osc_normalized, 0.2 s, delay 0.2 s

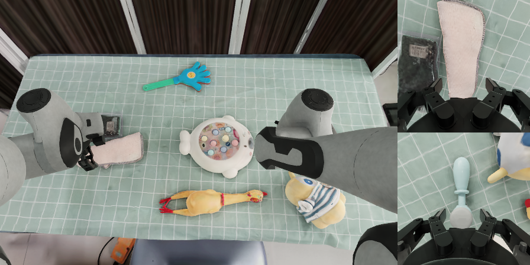R 517 -256 39, 0 0 -100, -92 40 0, 68. L 469 348 72, 0 1 -100, -95 -33 0, 85. Camera 210 -11 854, 40 2 -91, 5 -100 -1

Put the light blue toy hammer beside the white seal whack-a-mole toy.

[-0.002, -0.001, -0.002, 0.000, 0.000, 0.000, 0.68, 0.000, 0.000, 0.000, 0.000, 0.000, 0.000, -1.00]
